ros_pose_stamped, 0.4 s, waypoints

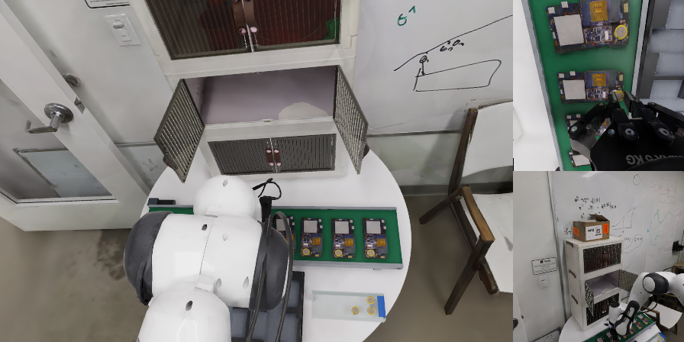R 550 75 77, -2 -1 -100, -100 -7 2, 20. Camera 166 -185 1166, 50 20 -84, 14 -98 -15
pose: {position: {x: 0.5496, y: 0.0754, z: 0.0770}, orientation: {x: 0.732, y: -0.681, z: -0.004, w: 0.008}}
gripper: {position: 0.0198}

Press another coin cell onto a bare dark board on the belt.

pose: {position: {x: 0.5524, y: 0.0781, z: 0.0567}, orientation: {x: 0.732, y: -0.681, z: -0.002, w: 0.004}}
gripper: {position: 0.0000}
